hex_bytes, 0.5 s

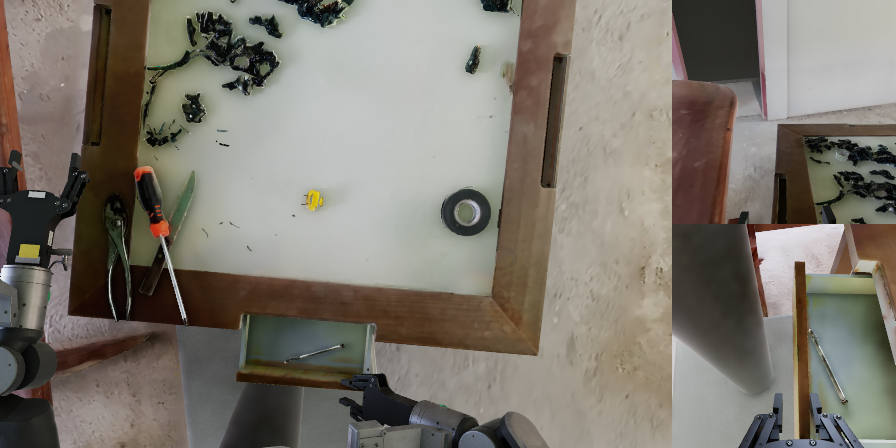R 49 956 -298, -70 71 7, 10 -1 100, 24. L -355 777 62, 5 25 97, 100 0 -6, 70. Camera 965, 3 100 -2, 100 -3 0

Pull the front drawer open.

8077917FB800800800A7A800800800800800800000
